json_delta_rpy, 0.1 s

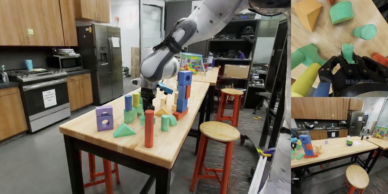R 558 -12 48, 3 1 -100, -81 59 -2, 37. Camera 88 582 399, 60 -74 -30, -77 -63 1

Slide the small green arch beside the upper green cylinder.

{"arm": {"position": {"x": 0.0, "y": -0.1, "z": -2.6}, "grip": 0.00}}
